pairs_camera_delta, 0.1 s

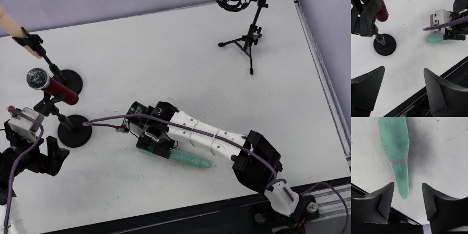R -19 82 1091, -8 26 96, 33 -91 27, 57. L -304 71 883, 40 -45 80, 91 31 -28, 75. Camera 1137, 0 -31 -95

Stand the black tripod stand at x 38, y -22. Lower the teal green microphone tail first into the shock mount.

R: position x=+27 y=-79 z=-26 rotation rx=+12.5 ry=-4.3 rz=+10.9 grip=-1 | L: position x=+55 y=+26 z=+13 rotation rx=-17.2 ry=+1.4 rz=-5.8 grip=+1
